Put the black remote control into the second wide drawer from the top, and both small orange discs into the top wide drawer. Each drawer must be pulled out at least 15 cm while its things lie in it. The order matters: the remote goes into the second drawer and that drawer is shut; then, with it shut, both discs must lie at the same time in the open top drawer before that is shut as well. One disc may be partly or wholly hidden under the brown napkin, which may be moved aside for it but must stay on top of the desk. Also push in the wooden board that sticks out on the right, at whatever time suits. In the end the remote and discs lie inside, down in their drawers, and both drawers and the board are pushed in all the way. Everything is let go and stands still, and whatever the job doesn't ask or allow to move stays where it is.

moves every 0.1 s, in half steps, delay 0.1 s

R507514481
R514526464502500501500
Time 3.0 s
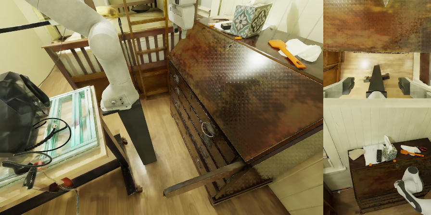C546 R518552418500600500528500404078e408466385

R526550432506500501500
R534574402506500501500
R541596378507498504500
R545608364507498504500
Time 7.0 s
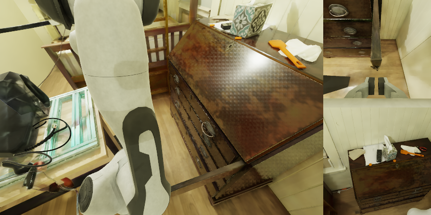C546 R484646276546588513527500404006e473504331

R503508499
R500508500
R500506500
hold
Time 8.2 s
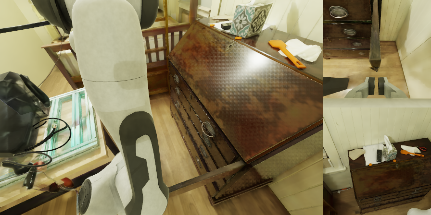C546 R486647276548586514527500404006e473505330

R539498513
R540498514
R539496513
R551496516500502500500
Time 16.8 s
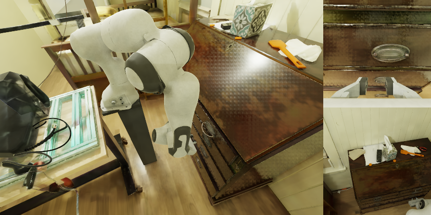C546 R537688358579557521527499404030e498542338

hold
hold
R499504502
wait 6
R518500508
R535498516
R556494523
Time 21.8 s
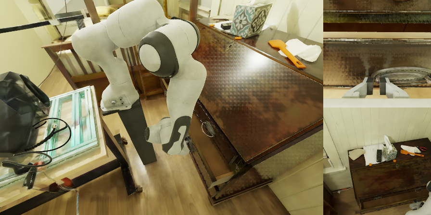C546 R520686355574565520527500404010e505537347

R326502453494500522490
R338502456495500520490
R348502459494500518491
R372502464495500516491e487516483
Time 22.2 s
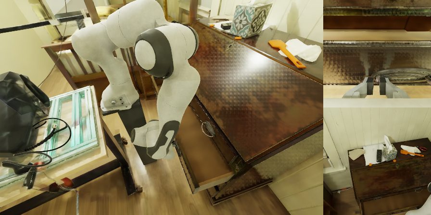C546 R503686350569570519527500404010e504537345

R393502472496500511491e491516488
R424502479497500510491
R448502486498498508491
R464502490498496508491
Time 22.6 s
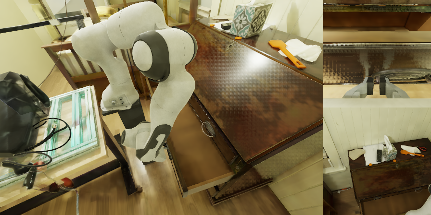C546 R491686347567572517525500403010e502539344

R470502492499496506491
R472502493499496506491
R472502493499498506491
R472502493499498506491
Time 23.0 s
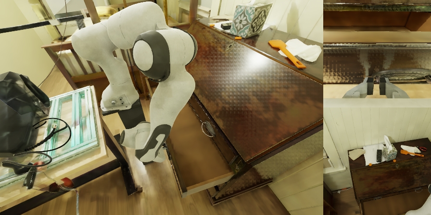C546 R491686347566573518526500403009e503539344

R474502494
R480502495
R488502497
R496502500
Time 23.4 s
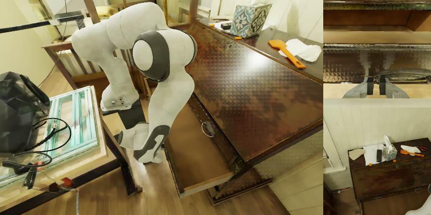C546 R487686346565574518527500404009e503539344

hold
R503502502
R504502500
R504502500
R503502502
R504502500
R504502500
R504502500
R504502500
R504502500500500500519
R504502500500500500519
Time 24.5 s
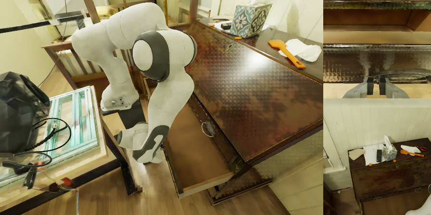C546 R487686346564574518527500404009e502539343

R504502500500500500518
R507500504
R507500509
R506498510
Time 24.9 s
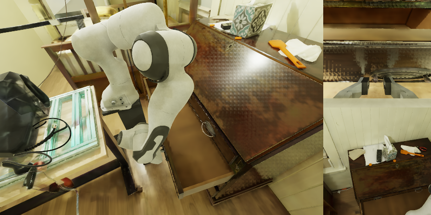C546 R487686345564575517527500404025e502539343

R506498510
R503498506
R503498506
R487478502502498504500
R473458498507494509500
R460430493514490515500
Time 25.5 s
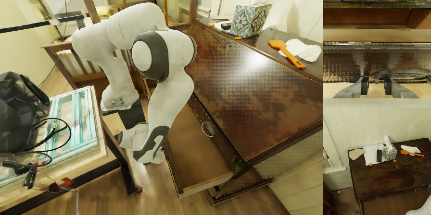C546 R486686346563575519528501404026e502538343

R451404481521490519500
R455376474530490524500
R465358473538490527500
R494344490538490529500
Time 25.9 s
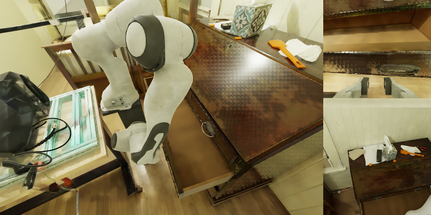C546 R479674343555577533535516407026e501527344

R520338505534492529500
R564346537520494526500
R595356563507494523500
R615364581501496519500
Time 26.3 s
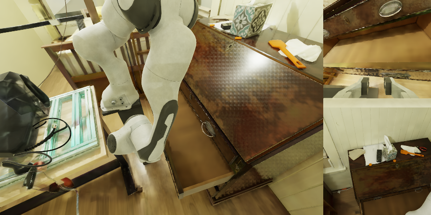C546 R485654343545577545537530412026e501508355

R620366591497496517500
R618368590495498516500
R618370588494500515500
R617372585495500513500
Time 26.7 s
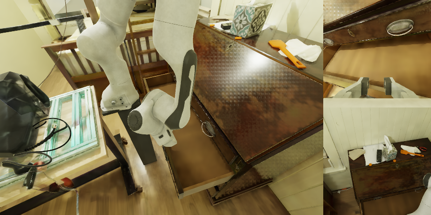C546 R504638354536582545539530413026e497488374

R615372584496500511500
R613374585496500511500
R611376584494500510500
R610378585493500512500
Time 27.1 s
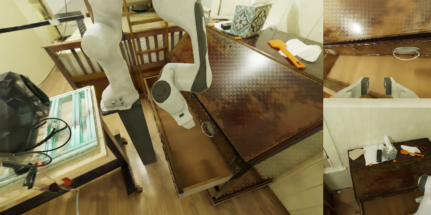C546 R524622365531585542541528413026e485474387

R610382585495500513500
R610384585495502513500
R613386585495502513500
R609390592493502512500
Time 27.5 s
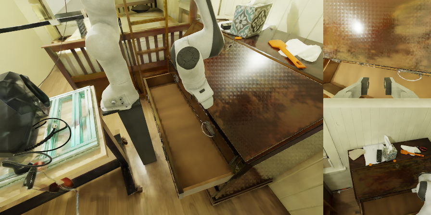C546 R541605377525588539542527413026e472467392

R605394599492500514500
R595398611493504512500
R588402619492508509500
R576406628492512505500
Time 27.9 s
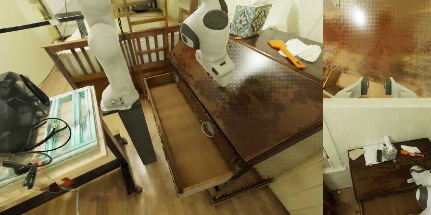C546 R557588392521591535543524413026e465464395

R567410635492516502500
R556414642492516502500
R547416646493518500500
R537420650493518500500
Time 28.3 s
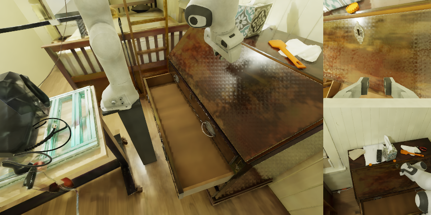C546 R568574412523593530540519410026e461462398

R532424651493518500500
R529426652493518500500
R530426654493520500500
R534430655490522501500
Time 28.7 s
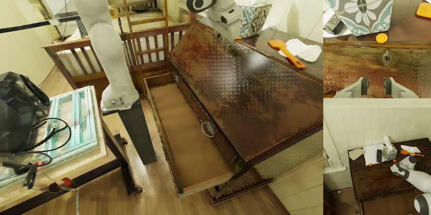C546 R572563431527593525536514408026e458462400

R539434655490522501500
R546450647490532501514
R556466637488544500514
R561484622489552498522
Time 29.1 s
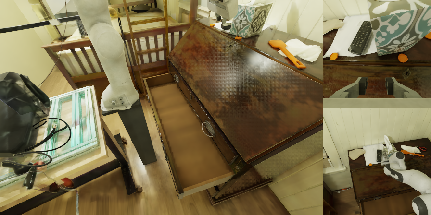C546 R577550454533593518527509404036e459463404

R564496612490558497513
R566506601490560494523
R567508595490562494513
R564510581490558494519
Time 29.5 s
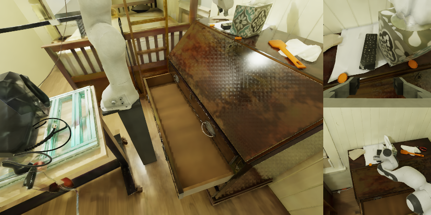C546 R584547469540591506504505400064e466466411

R560512572490554494509
R546512548491540495507
R531514530492528498500
R520512514494518499500
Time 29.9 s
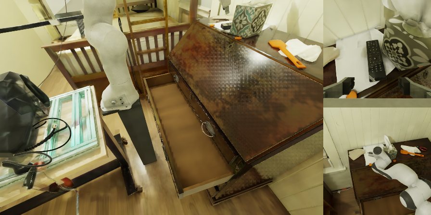C546 R591546479543590495483503401078e472470419

R510510506493512500500
R504510505495510501500
R499510506495510501500
R499510509495508501500
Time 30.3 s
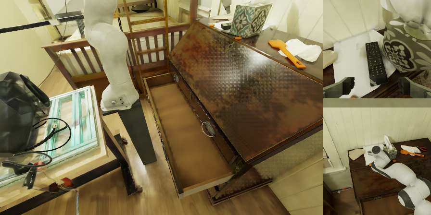C546 R593547479543590492479502402078e474472421

R500508507
R502506504
hold
hold
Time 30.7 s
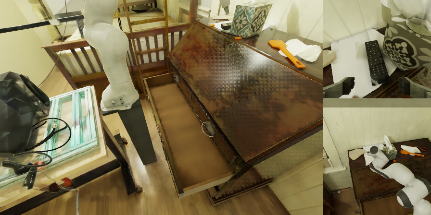C546 R593548480543590489476499403078e475473423

R499498497
R497498498
R496498500
R496498500
R496498500
R496498500
R496498500
R496498500
R503516495
R511536490
R517554487
